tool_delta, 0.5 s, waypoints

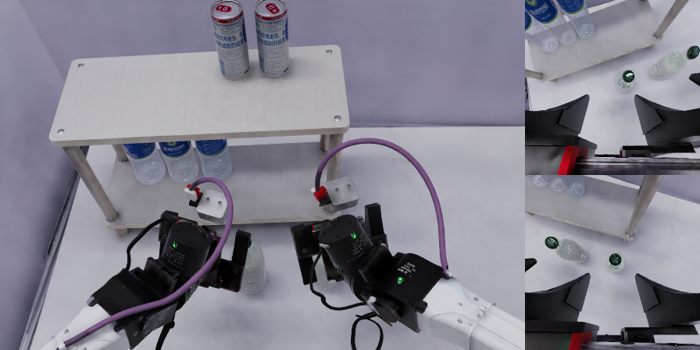R 65 797 414, -23 59 77, 96 0 29, 87. L -138 794 411, 22 58 78, 95 5 -31, 87. Camera 994, -5 81 58, 100 7 0

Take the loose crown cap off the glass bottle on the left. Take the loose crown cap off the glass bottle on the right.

R510502510501496500501 L517527529495494500501
